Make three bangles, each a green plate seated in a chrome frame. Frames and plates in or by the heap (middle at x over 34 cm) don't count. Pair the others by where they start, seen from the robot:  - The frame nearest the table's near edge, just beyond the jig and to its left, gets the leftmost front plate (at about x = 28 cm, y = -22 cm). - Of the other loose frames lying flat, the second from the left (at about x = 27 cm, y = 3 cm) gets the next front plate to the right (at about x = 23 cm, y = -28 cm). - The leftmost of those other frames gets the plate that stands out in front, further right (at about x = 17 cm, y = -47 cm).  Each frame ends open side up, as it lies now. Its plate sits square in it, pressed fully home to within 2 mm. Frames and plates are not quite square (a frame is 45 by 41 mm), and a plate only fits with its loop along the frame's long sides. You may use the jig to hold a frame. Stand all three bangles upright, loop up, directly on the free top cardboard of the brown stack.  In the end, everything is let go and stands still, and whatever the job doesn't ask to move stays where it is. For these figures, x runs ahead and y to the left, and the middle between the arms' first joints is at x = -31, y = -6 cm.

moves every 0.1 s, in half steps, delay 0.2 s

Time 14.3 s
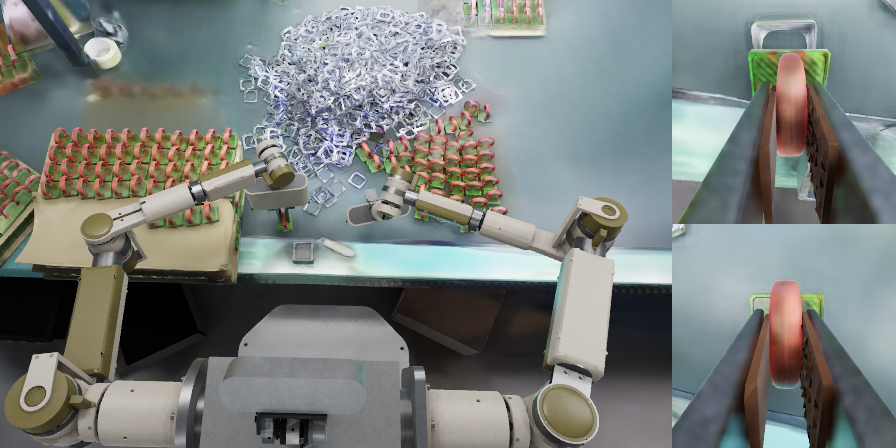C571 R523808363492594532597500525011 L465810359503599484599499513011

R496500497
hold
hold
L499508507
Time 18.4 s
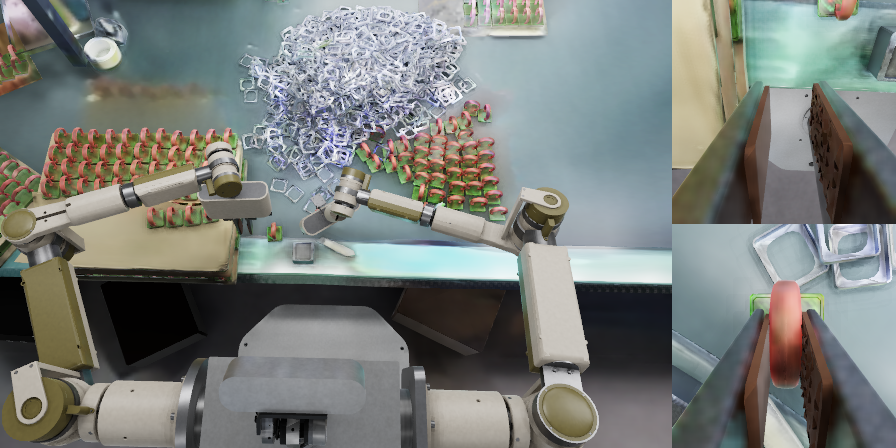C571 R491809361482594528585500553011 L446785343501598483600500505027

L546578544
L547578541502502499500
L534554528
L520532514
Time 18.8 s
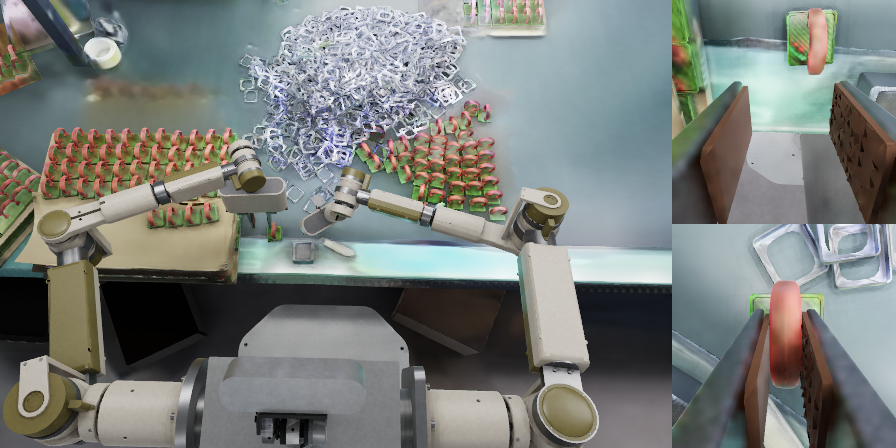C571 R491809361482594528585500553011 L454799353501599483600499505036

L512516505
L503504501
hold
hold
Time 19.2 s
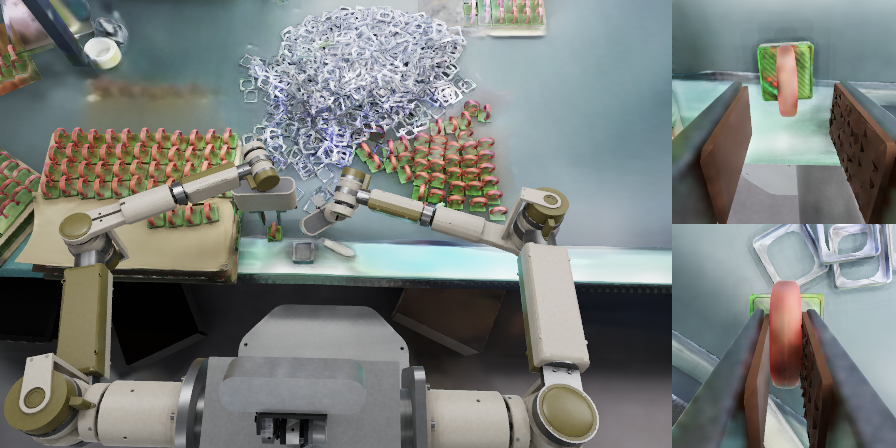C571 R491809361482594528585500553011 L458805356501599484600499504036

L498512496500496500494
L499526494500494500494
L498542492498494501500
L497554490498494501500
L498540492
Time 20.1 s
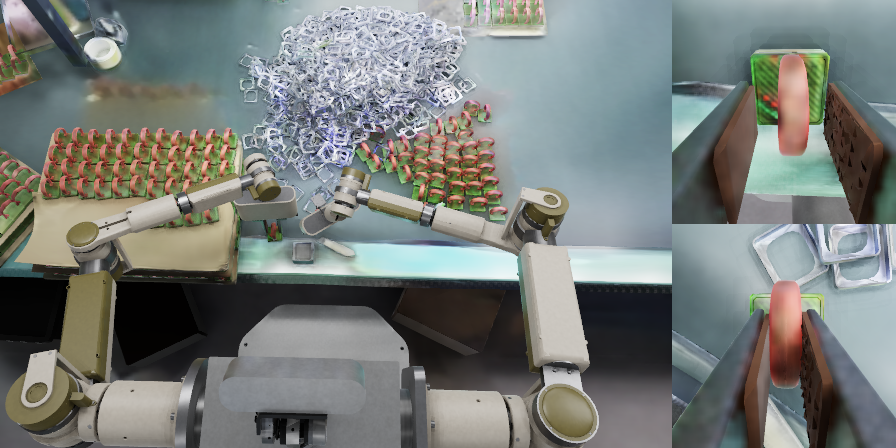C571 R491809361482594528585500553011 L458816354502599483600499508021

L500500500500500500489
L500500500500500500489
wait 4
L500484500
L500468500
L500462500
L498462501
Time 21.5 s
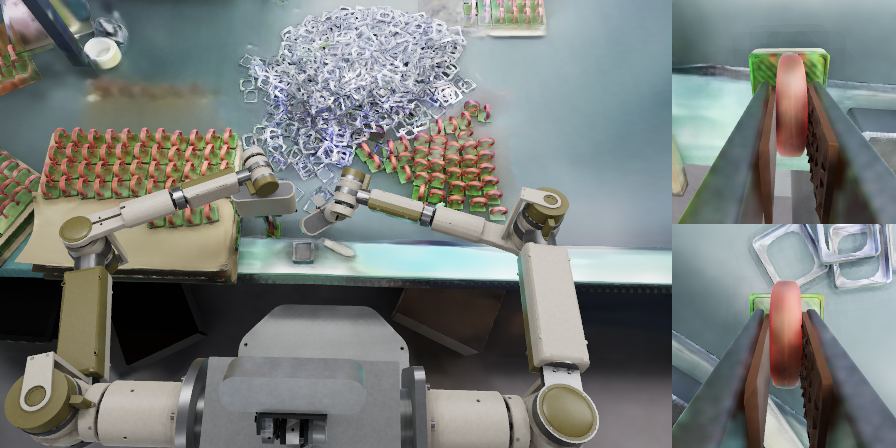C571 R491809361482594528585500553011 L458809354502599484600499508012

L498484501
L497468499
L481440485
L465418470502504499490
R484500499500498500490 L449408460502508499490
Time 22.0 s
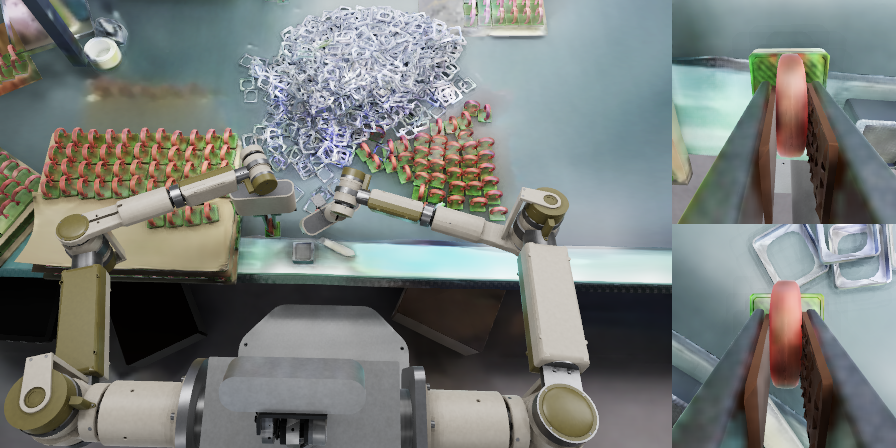C571 R491809361482594528585500553011 L457804353502599483600499508012

R469500500500494500490 L439402454500508500490
R442502500500488500490 L417420458501506502490
R421506499500484500490 L397442464503504501490
R440526496500488500490 L382470473502502499490
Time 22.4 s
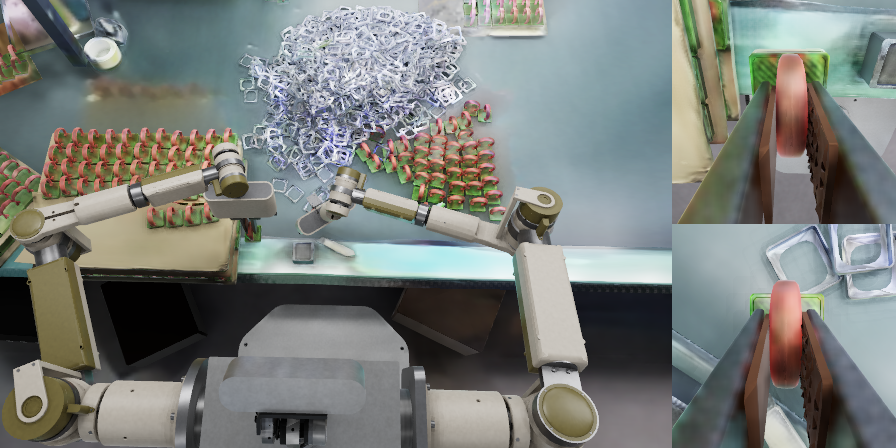C571 R487809361482594528583500556011 L446785343501599483600499503012

R470544497 L371494483
R487536497 L370502484500502500490
R496520497 L370502484
R498508496 L383504484
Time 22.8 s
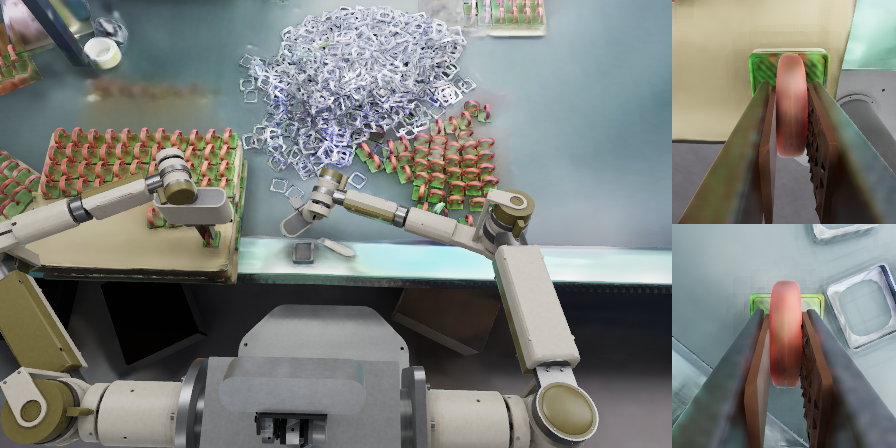C571 R477815361480594527579500561011 L420779338501599484600499500012

L395504485
L431522492
L462538496500500500490
L485530496
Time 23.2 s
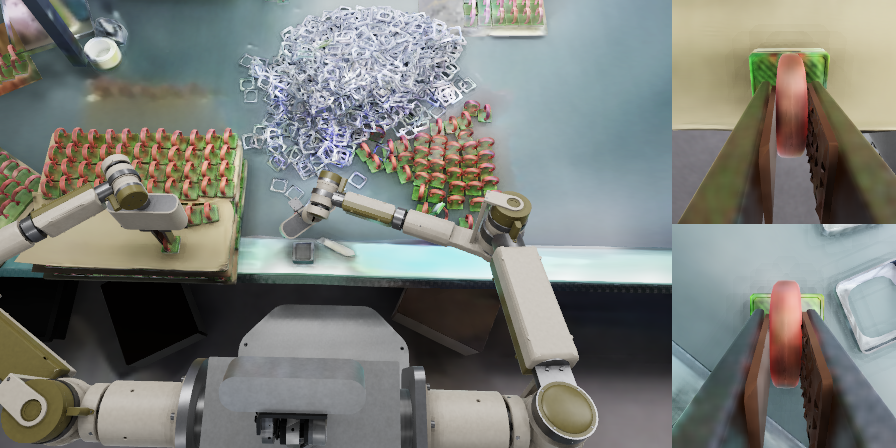C571 R476817361480594527579499561011 L397780335501599484600499500012

L496518497
L501510497
L500502500
hold
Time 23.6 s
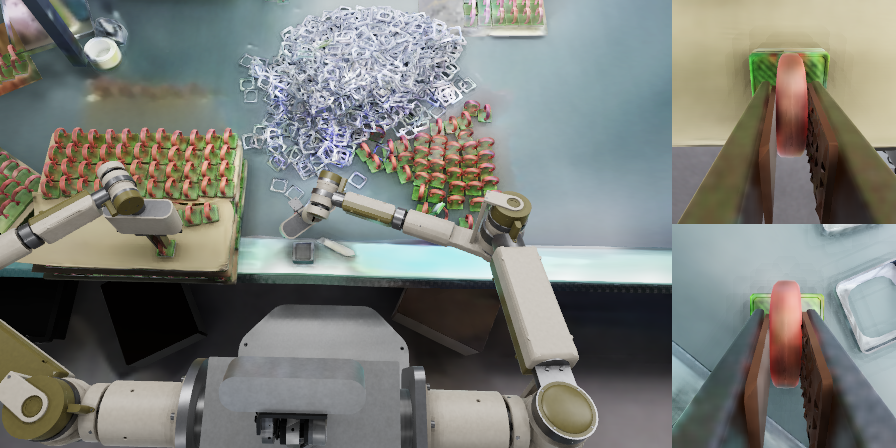C571 R476817361480594527579499561011 L394786334500599484600499499012

hold
R500500500500498500514 L500500500500500500514
R500500500500498500510 L500500500500500500509
hold
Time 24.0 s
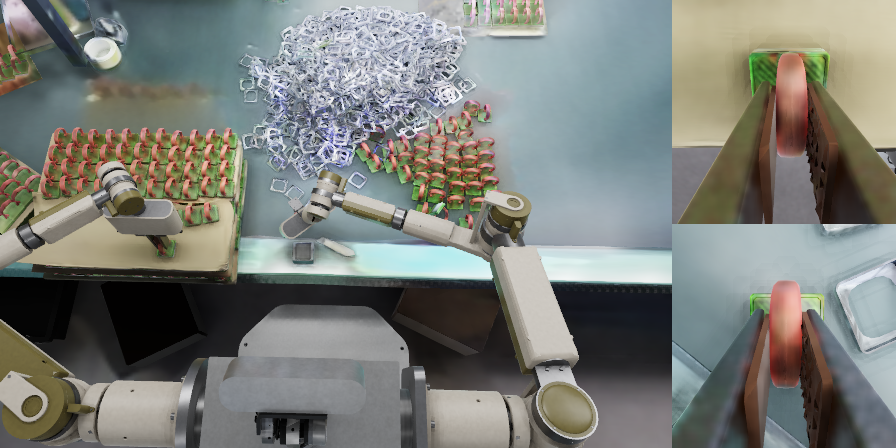C571 R476817361480594527579499562015 L394786334501599484600499499015

hold
hold
hold
hold
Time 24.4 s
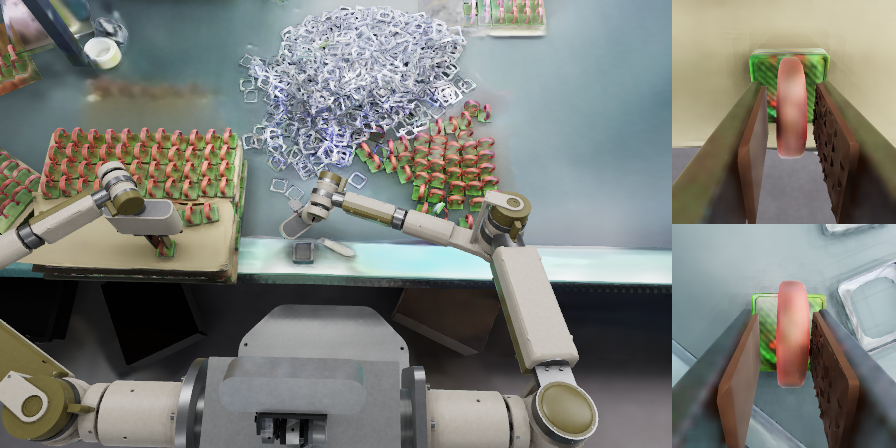C571 R476817361480594527578499562021 L394786334501599484600499499020

R500484500500500500515 L500486500500500500516
R500468500500500500515 L500472500500500500516
R512452501500502500500 L510458502500498500500
R527442500500506500500 L520450504500496500500
R567464500502512499500 L554472509500488500500
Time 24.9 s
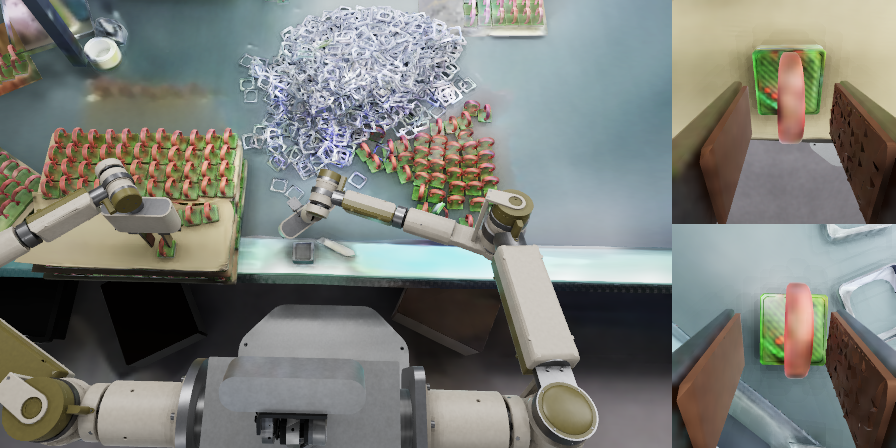C571 R476813360480594526578500562036 L394782334500599484600499499036

R600488500502516499500 L583496515500482500500
R622498498500520500500 L606504517500480500500
R633500499500522500500 L620506517500476500500
R637500497500522500500 L623512520500476500500
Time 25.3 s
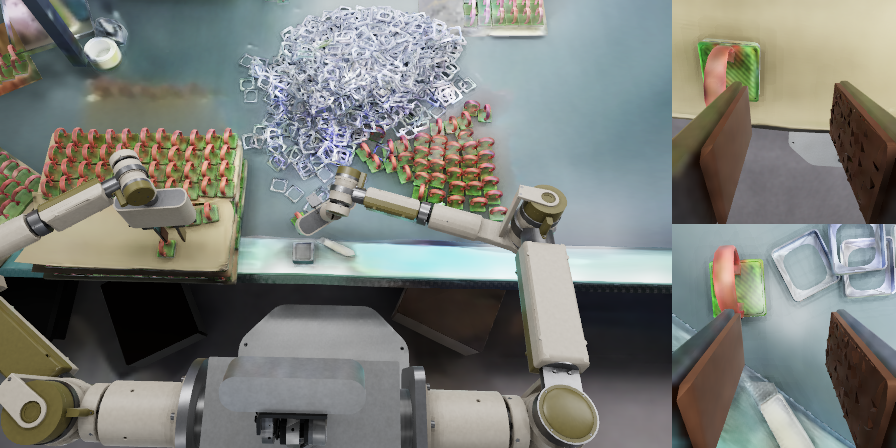C571 R492806360482594528584500554036 L407777336502599484599500511036

R639500496500524500500 L622518522500476500500
R639502496500524500500 L618528531500476500500
R637502497500522500500 L612538538500476500500
R637500497500522500500 L604550544500478500500
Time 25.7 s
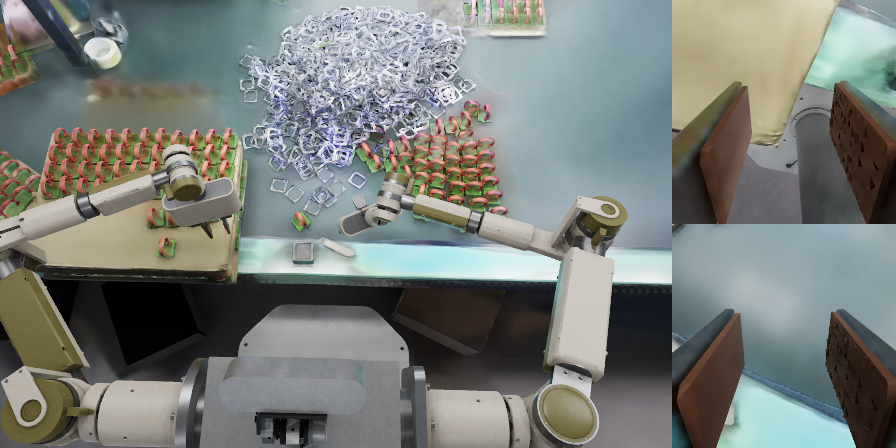C571 R520805358487594531592500539036 L433780341506599485595500531036

R641500497500524500500 L598558550500478500500
R639500496500524500500 L594564550500476500500
R638500495500524500500 L592566551500478500500
R638500495500524500500 L583560546499480498500
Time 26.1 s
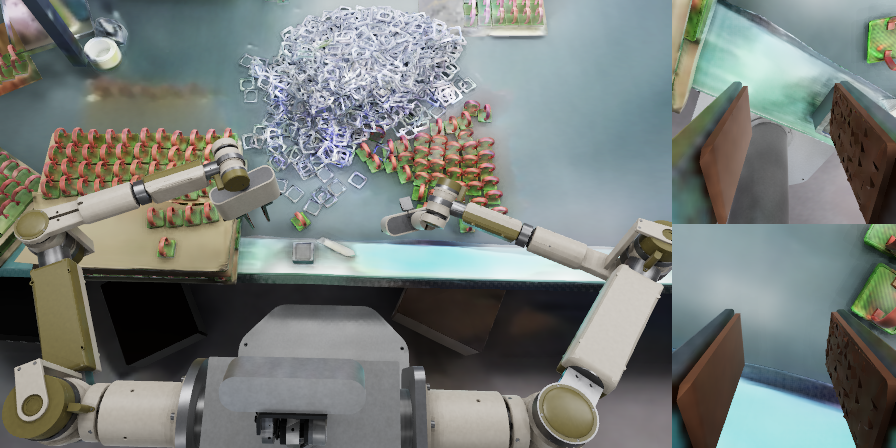C571 R549805357492594533597500523036 L455791352508599486587499549036

R638502495499524498500 L577554542497480499500
R627500495499522498500 L552536528498488501500
R617500494500520500500 L534520515500494500500
R582500495500514500500 L514510506
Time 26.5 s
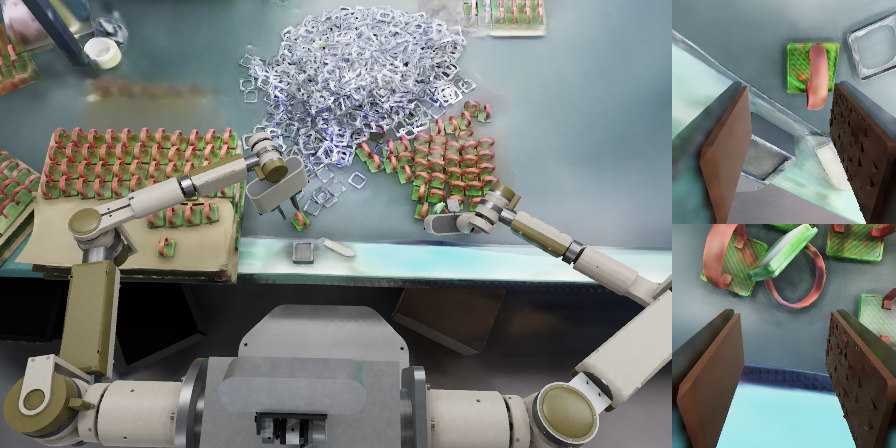C571 R578805356498594534600500506036 L471803362511599487579499561036

R552500497500508500500
R524500499
R509500500
R500500500
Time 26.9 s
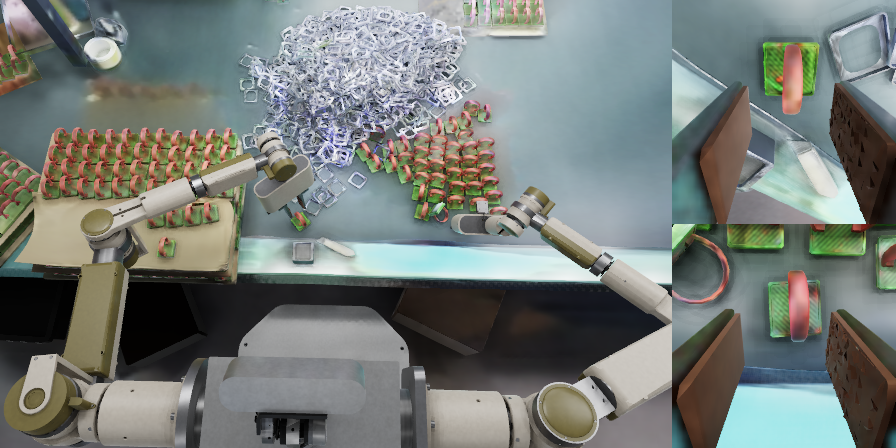C571 R593805355501594534600500497036 L474805364511599488577499563036

hold
R502514504500498500490 L502512499500500500494
R504526507500494500490 L504526498500502500494
R504544512499492498500 L506544495
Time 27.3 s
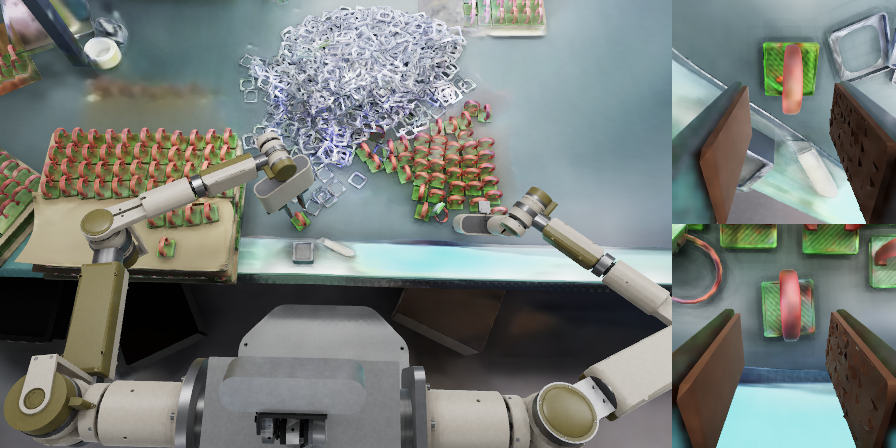C571 R594806356501594534600500497032 L474806364511599488577499563034

R505558515499494498500 L510556493
R501544511 L507542492
R498524505 L504524494
R499512503500500500473 L502512499500500500469
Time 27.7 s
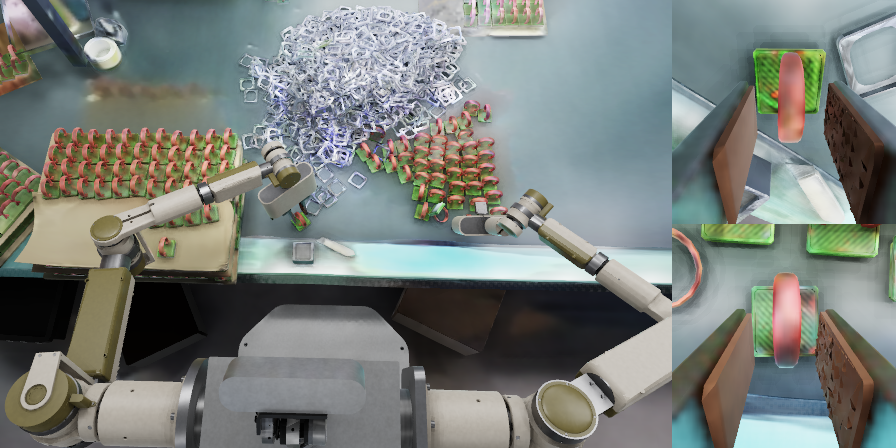C571 R595815358500594534600499502027 L475815363511599487578499563031

R500504500500500500473 L500502500500500500469
R500500500500500500489 L500500500500500500489
R500500500500500500489 L500500500500500500489
R500500500500500500489 L502500499500502500489
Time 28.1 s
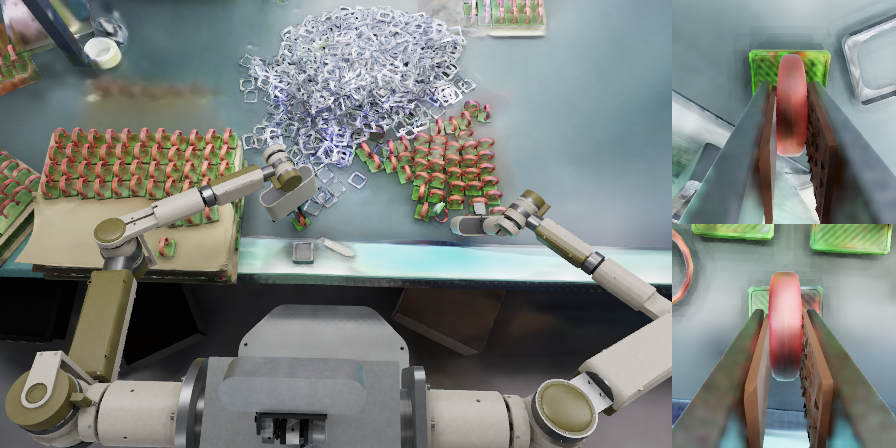C571 R594817359500594534600499502011 L476817363511599487578499563011

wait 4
R501486497 L500488500
R500472496 L499478498
R496446493 L497462508500496500490
R495424489500498500490 L495450518
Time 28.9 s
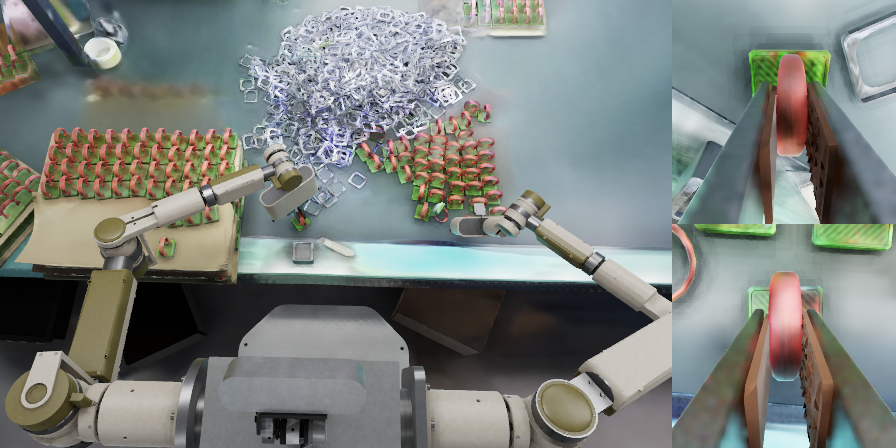C571 R594816358500594533600500502011 L476816362511599487578499562011

R469440495500488500490 L492464546500488500490
R443464501503480501490 L488484571500478500490
R409484505503472501490 L486496576501478502490
R388498508500464500490 L488502575500478500490
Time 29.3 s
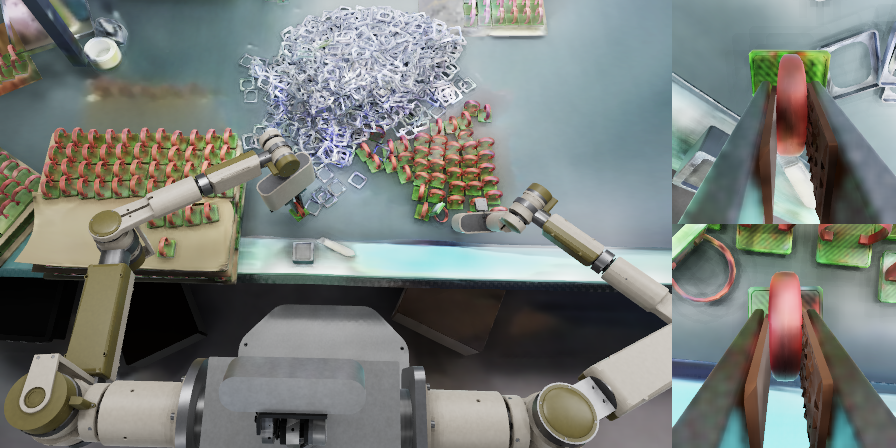C571 R590804357498594533600499508011 L474808369512599488573500568011

R377502507500460500490 L493510550502486499490
R374500506500460500490 L499516521500494500490
R385500506500464500490 L501510506
R398502506500468500490
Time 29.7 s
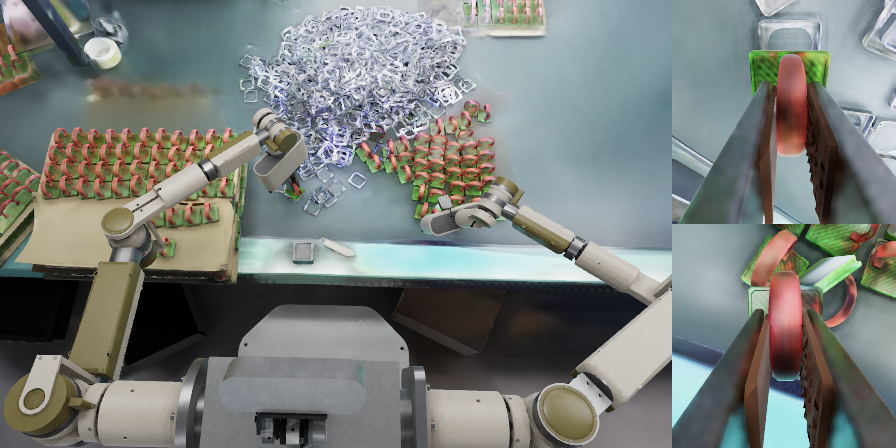C571 R566803358489594532594499535011 L471809382513599490564499577011

R430502503500478500490
R456500502500488500490
R480500501
R494500501
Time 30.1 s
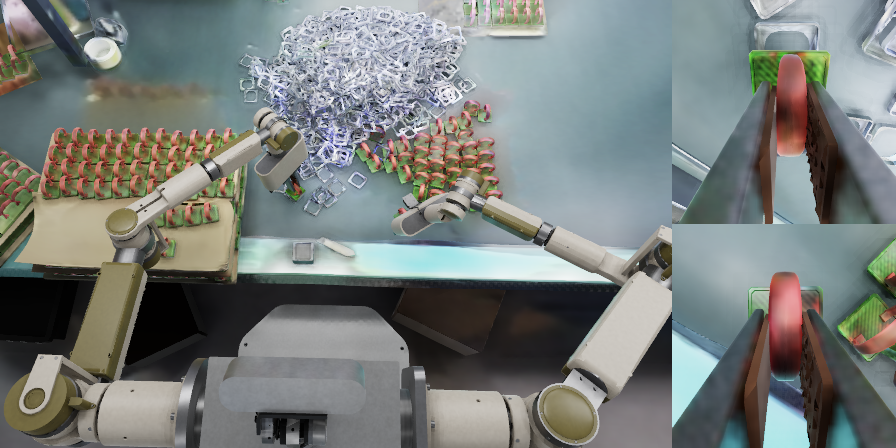C571 R548803359483594529585500553011 L471810383513599490563500578011

hold
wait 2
L494508505502496499490
L487514509502494499490
L489520505
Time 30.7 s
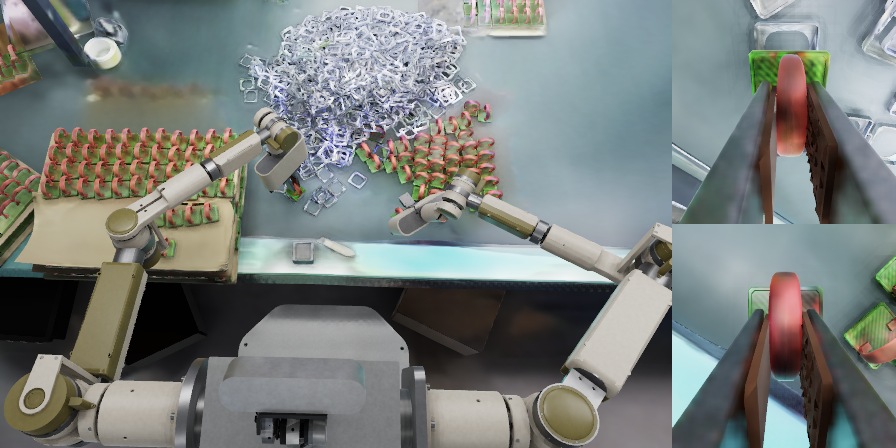C571 R547803359483594528584499554011 L472810383513599490563499578011

L496522502
L500520500
L500518500
L500512500
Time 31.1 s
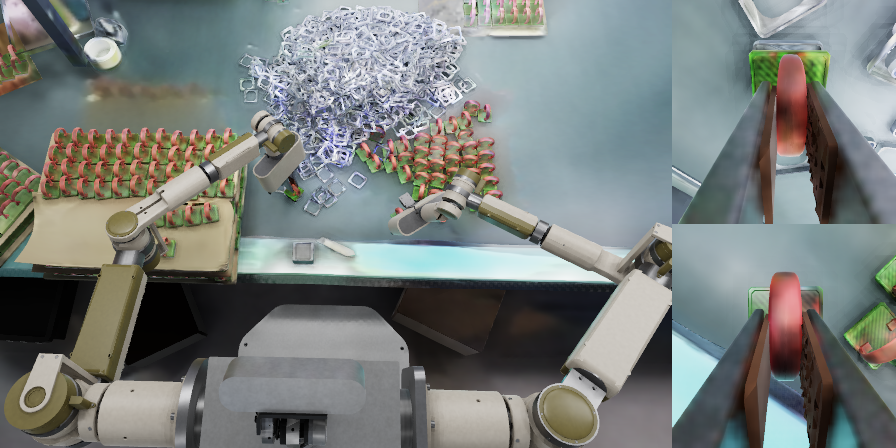C571 R547803359482594528584499554011 L470814384514599491561499579011

L500508500
L500504500
hold
L501486497
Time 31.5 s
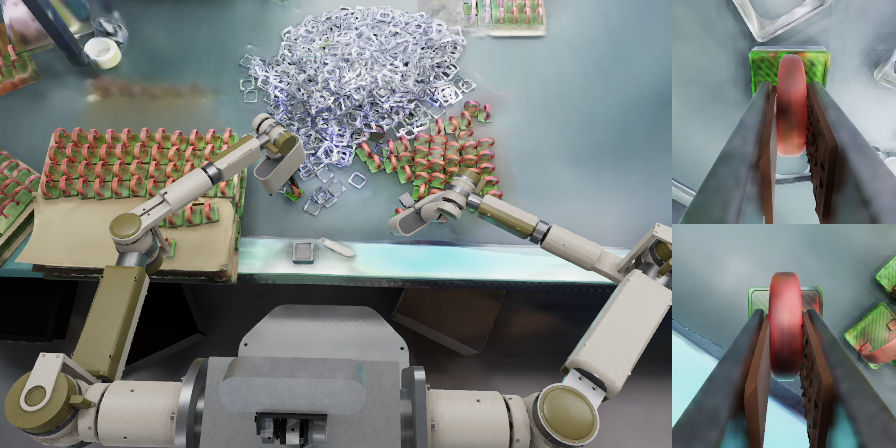C571 R547803359482594528584499554011 L470817384514599491561499579011

L501470497
L505464497
L509466496
L507482496
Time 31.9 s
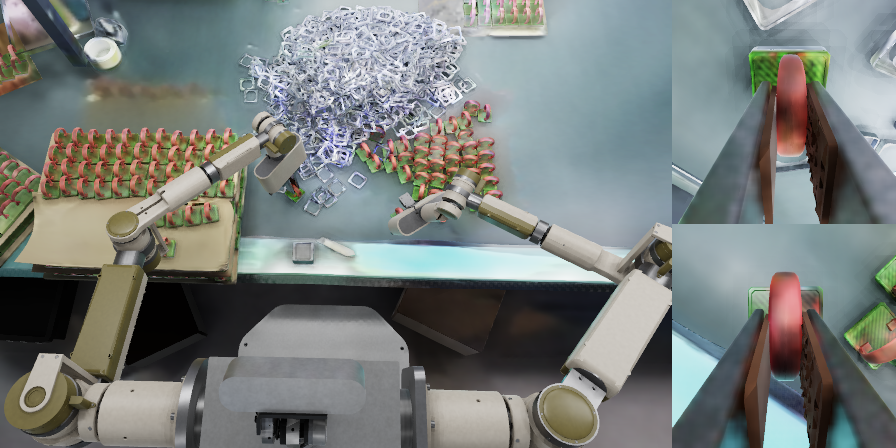C571 R547803359482594528584499554011 L471813383514599490561499579011

L500496500
hold
hold
hold
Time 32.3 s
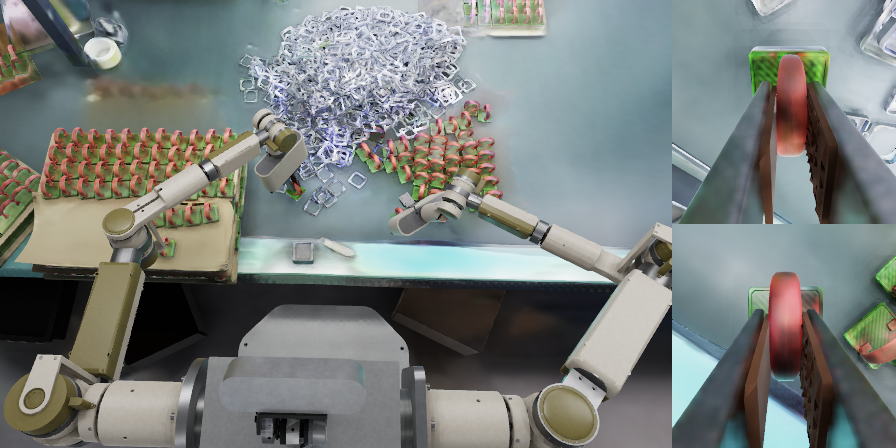C571 R547803359482594528584499554011 L472810383514599491561499579011

hold
R485500501500498500490 L495492489500504500490
R470502499 L488484479500508500490
R433506500498492501490 L470468457500518500490
R402510501498488501490 L456454437500528500490
R383510502500486500490 L443444425500532500490
